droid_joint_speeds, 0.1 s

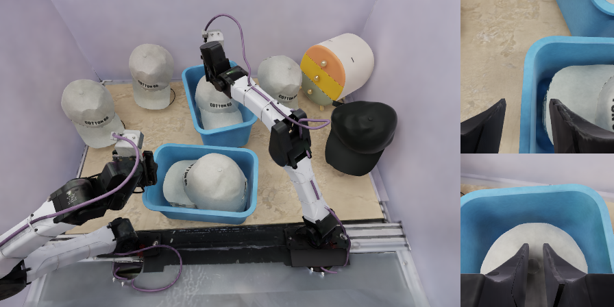R joints 35 134 131 -23 24 10, 565 13 230, 90 13 -42, 15 -99 1, 16. L joints -58 35 47 -52 -44 -31, 181 209 237, 88 -12 -47, -12 -99 2, 46. Camera -171 -28 893, 50 -1 -87, -4 -100 -1

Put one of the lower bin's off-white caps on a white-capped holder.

[0.06, -0.43, -0.40, 0.51, 0.09, -0.18, 1.00, 0.00, 0.00, 0.00, 0.00, 0.00, 0.00, 0.49]
